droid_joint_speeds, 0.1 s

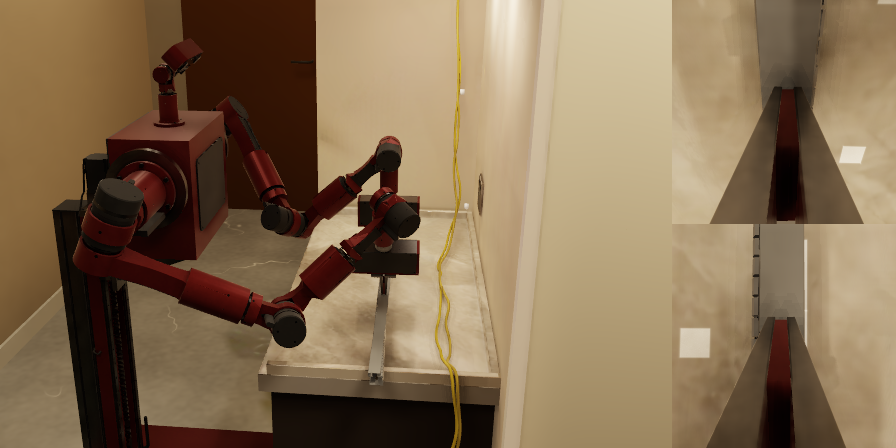R joints 156 -99 -105 -65 40 116 -52, 499 -29 56, 1 45 -90, 100 0 1, 0. L joints -130 -131 94 -90 47 132 91, 498 239 49, 1 11 -99, -100 0 -1, 0. Camera 559 -1715 829, -10 93 -34, 99 10 0

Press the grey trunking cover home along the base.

[-0.01, 0.00, 0.01, 0.03, -0.01, -0.02, -0.03, 1.00, 0.00, 0.01, -0.02, 0.06, -0.01, -0.02, -0.03, 1.00]
